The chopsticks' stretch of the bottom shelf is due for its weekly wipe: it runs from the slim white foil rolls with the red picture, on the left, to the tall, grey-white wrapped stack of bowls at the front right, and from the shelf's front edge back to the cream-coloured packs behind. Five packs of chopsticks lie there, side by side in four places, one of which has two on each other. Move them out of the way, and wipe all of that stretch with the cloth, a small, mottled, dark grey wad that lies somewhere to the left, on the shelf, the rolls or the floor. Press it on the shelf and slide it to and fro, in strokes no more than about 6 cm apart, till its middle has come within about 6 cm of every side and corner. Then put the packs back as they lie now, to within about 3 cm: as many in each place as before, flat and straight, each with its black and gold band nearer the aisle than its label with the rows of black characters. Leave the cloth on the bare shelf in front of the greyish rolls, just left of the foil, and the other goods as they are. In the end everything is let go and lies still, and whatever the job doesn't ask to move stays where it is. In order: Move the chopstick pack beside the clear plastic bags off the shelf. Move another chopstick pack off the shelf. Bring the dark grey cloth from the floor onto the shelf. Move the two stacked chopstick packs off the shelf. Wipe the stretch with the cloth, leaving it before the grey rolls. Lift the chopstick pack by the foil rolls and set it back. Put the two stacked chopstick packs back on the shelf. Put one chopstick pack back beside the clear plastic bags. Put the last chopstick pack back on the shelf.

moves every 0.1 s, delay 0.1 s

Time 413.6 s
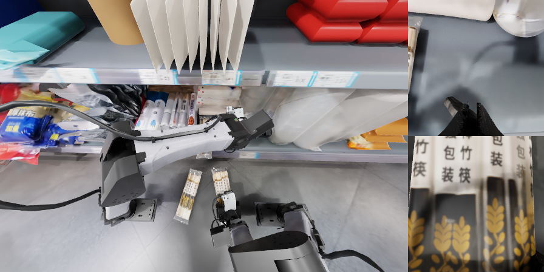C560 R528675249491583555599502513068 L536610320515574565599484496010

R501499502 L524520507505494505491
L526520507505495505491
L533521508505495504491
L523522504505496505491
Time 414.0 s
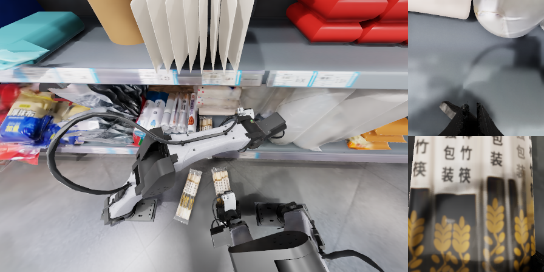C560 R528675249491582556599502513068 L547614322515573566598483497010

L509529502504496506491
L498531502504495507491
L497531504505495505491
L497531505505495505491
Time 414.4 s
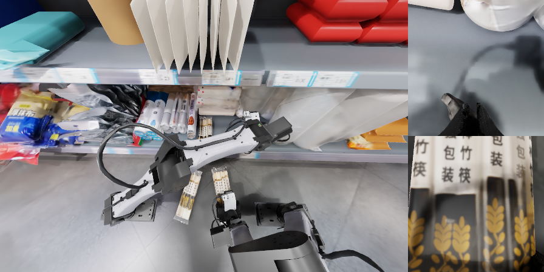C560 R528675249491582556599502514068 L552618322514574566599484497010

L496531504505496504491
L496530505505496504491
L495529504505496504491
L496522505505496502491
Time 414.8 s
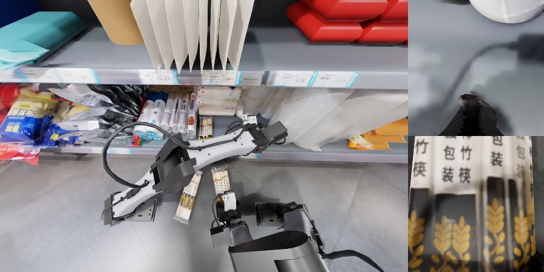C560 R528675249491582556599502514068 L551624322512574566599486498010

L495522504505497502491
L494522503504497503491
L493518501504497503491
L494513501503497503491
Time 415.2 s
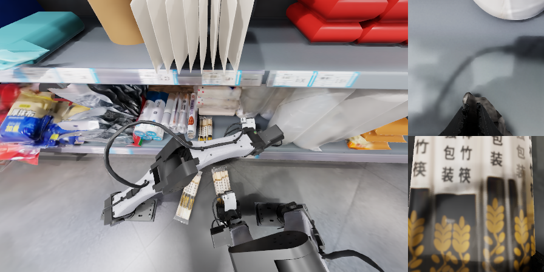C560 R528675249491582556599501514068 L551628323512572568599485498010

L494511500502498504491
L494509499502498504491
L494509499502498504491
L494508500502498503491
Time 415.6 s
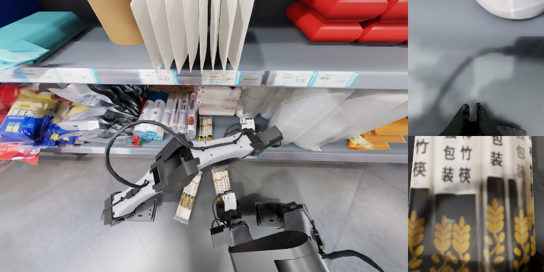C560 R528675249492582556599501514068 L551629323512572568599485498009

L496506500502498503491
L497505501503498502491
L498503502503498502491
L497503503503498502491
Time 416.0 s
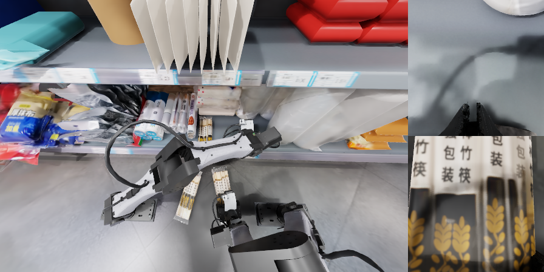C560 R528675249492582556599501514068 L550630322511572568599487499009

L498503502
L499504501
L499505500
L500506499
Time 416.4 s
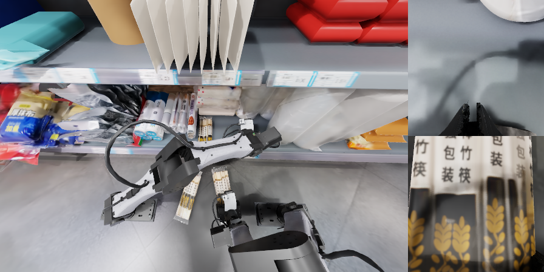C560 R528675249492582556599501514068 L549629323509571570599487500009

L501505499
L501504499
L501502499
L502499499
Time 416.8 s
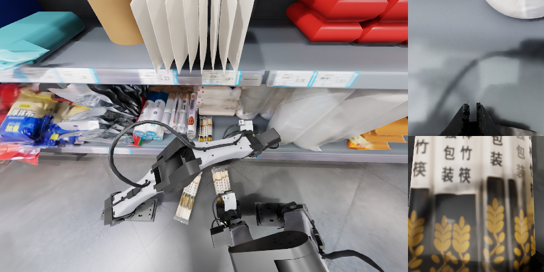C560 R528675249492582556599501514068 L549631323508571570599489500009

L502498499
L501498500
L501498500
L501498500
L501498500
L501498500
L501498500
hold
L499499509502500499492
L497499515504501499492
L496499519505501499492
L495498517505501500492
L495495519505501499492
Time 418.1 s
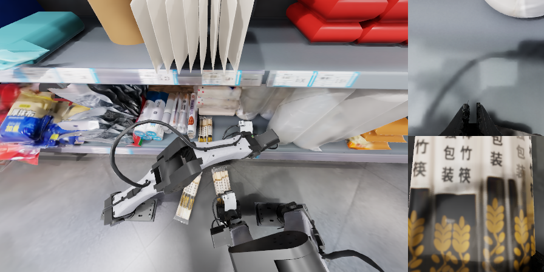C560 R528675249492582556599501514068 L549632324509569571599488499009

L494495518504501500492
L493494518504501500492
L493493518504501500492
L493493518504501500492
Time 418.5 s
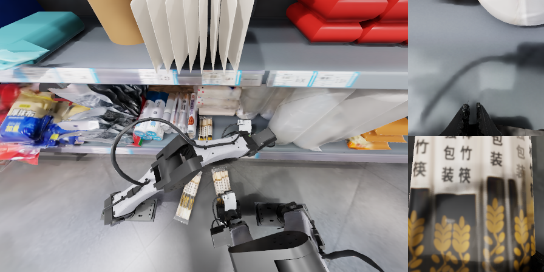C560 R528675249492582556599501514068 L549633328510567573599488498009

L494490517505501500492
L494489516504501500492
L494489513504500500492
L494489511
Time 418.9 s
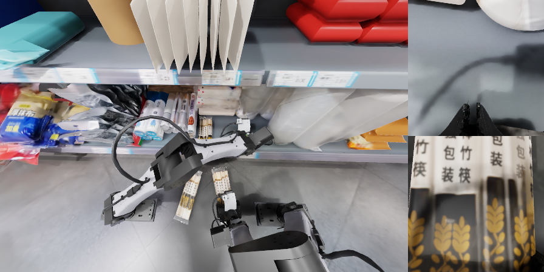C560 R528675249492582556599501514068 L549634330510566575599488497009

L494489509
L494489509
L494489508
L494489508
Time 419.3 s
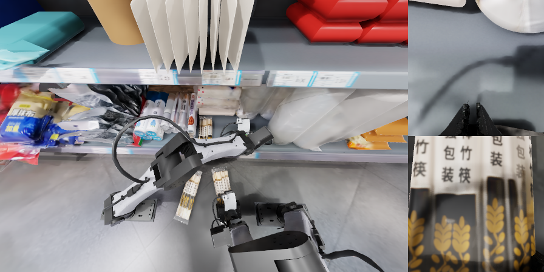C560 R528675249492582556599501514068 L548634331510565575599488497009

L495489507
L496489506
L499490503
L501491501
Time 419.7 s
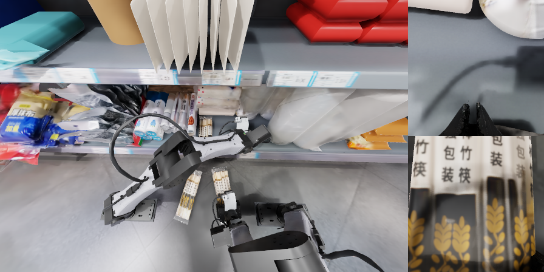C560 R528675249492582556599501514068 L547634333509564576599489497009

L503492499
L503494499
L503496498
L503497498
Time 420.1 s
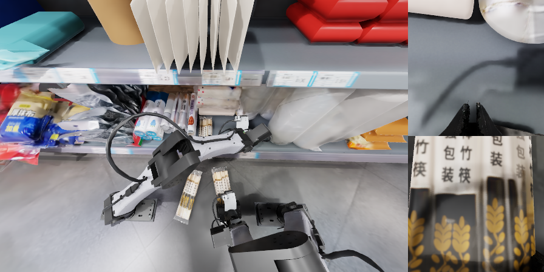C560 R528675249492582556599501514068 L546632333510564576599489497009

L502498498
L502498499
L502498499
L502499500
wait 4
R500500500500500500527 L501499500500500499540
R500500499500500500527 L501499500500500499540
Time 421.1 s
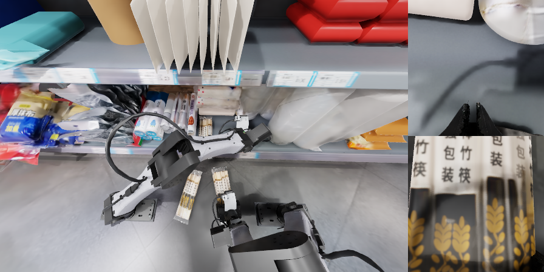C560 R528675249492582556599501514069 L546632333510564576599489497015

R500500499500500500524 L501499500500500499540
R501501498 L501499500500500499538
R501502498 L501499500500500499531
R501502498 L501499500500500499512
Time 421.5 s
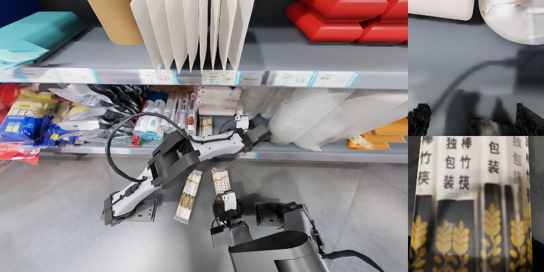C560 R528675250491581558599501514093 L546632333510564576599489497079

R501502498
R501502498
R501502498
R501502498 L501489500
R501502498 L500480500
R502495499 L496467499
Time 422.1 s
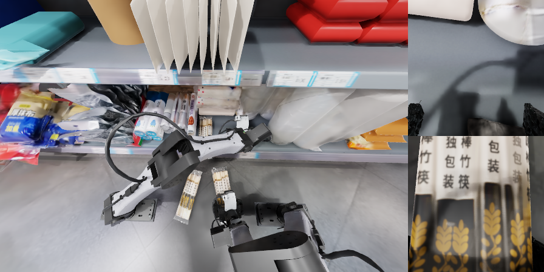C560 R528675250491581557599501514093 L547631333510564577599488497085

R504488500 L491457497499500501500
R502486500 L490463496
R498482499 L479480489495501504500
R496481498 L467499482492501507500
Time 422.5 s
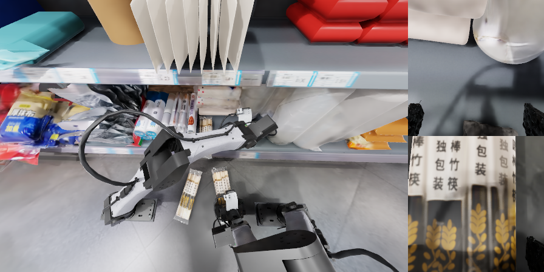C560 R531673250493582557599499514093 L546617333513561578599484497085

R496481499 L456515476489501509500
R497480499 L454522474488501509500
R499480500 L454524475487501508500
R500480500 L455523476487501507500
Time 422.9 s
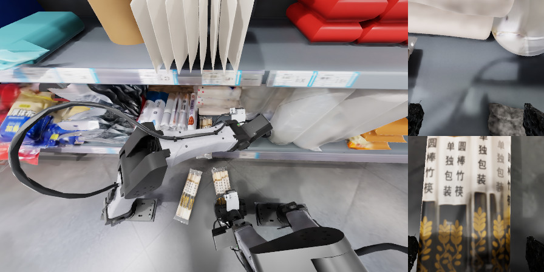C560 R530668250492582557599500513093 L535615327510566574599489497085

R500477500 L455520477488501507500
R499475500 L455519476488501507500
R500473500 L456520475488501506500
R500475514 L460520477488501506500
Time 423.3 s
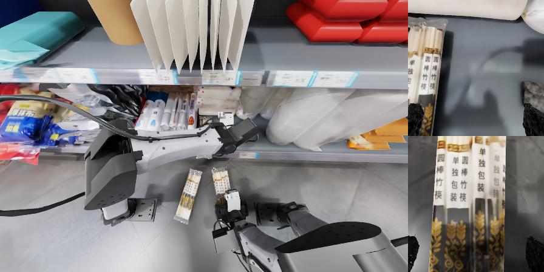C560 R530662250492582556599501513093 L522617320507572569600493497085

R501476527 L463520479488500506500
R501480533 L469519482490500506500
R499478534501498499500 L470521482490500507500
R495476534501497499500 L471521482490500507500
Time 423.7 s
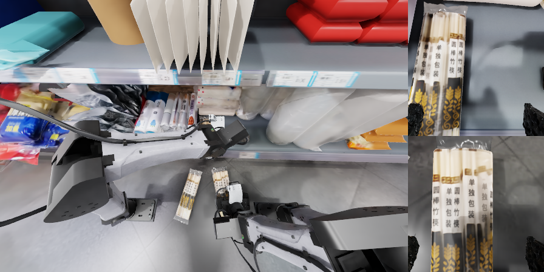C560 R531655258495582556600501509093 L514617316507575565600494497085

R493474536502498500500 L471521483490500507500
R495468531503500500500 L473519485491500507500
R494462525504502500500 L476518487491500507500
R492456523504504501500 L478518488491500507500
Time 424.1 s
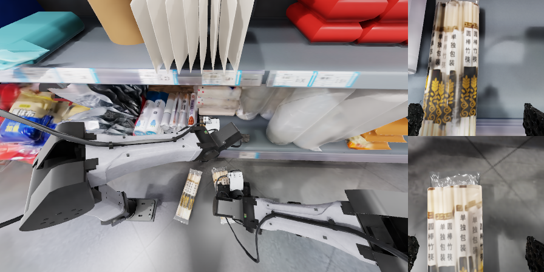C560 R533649268498582557600499505093 L509618313506578563600495497085

R497454525507505502500 L479519488492500507500
R508455527509505501500 L479519488492500507500
R516457527510504500500 L480519488492501507500
R521460528512502500500 L482517489492501506500
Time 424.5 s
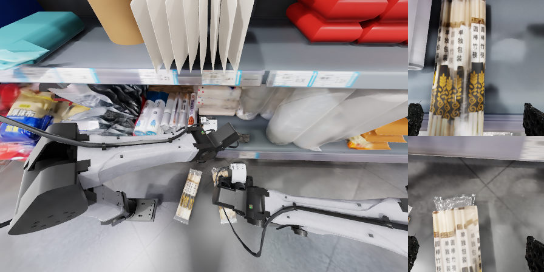C560 R534638274501580559600500498093 L506618312505579562600496497085

R524463529513501501500 L482517490492500506500
R529468529514499500500 L483517490493500506500
R531473531513498498500 L484518490493500507500
R528475535513497498500 L485518490493501507500
